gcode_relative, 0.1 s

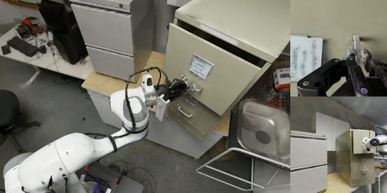R 574 -356 536, 66 -75 -8, -8 4 -100, 10. Camera 97 -355 1103, 51 24 -83, 42 -91 0

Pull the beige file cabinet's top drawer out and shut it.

G91 G1 X8.0 Y-2.7 Z-0.2 A0.0 B0.0 C0.0 S0.0
